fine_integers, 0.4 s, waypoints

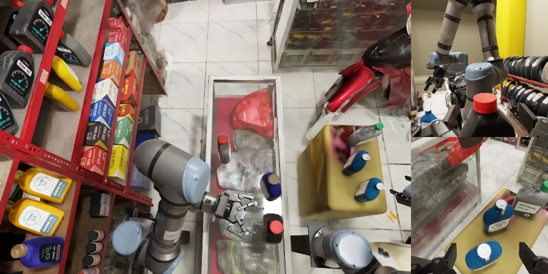R 256 -672 54, 49 41 -77, 64 -77 -1, 88. L 76 -94 214, -30 -95 -1, -95 30 0, 88. Camera 20 2 1246, 34 11 -93, 5 -99 -10
25614,-67235,5361,-25904,-9251,-9365,8756,7617,-9395,21367,9908,-13460,9798,8760

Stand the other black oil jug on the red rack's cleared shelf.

25606,-67237,5338,-25906,-9253,-9366,8748,5813,-15121,19947,9916,-13454,9800,7860
